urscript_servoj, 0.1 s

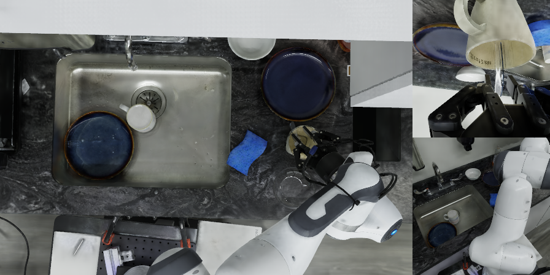R joints -40 26 -17 -104 62 106 -129, 503 -393 284, 59 51 -63, -65 76 1, 31. Camera 415 -148 1509, 4 0 -100, 11 -99 0
servoj([-0.7053, 0.4615, -0.2903, -1.8131, 1.0779, 1.8421, -2.2468])
rq_move(165)

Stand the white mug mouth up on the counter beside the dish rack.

servoj([-0.7147, 0.4533, -0.2978, -1.8016, 1.0642, 1.8194, -2.2379])
rq_move(162)
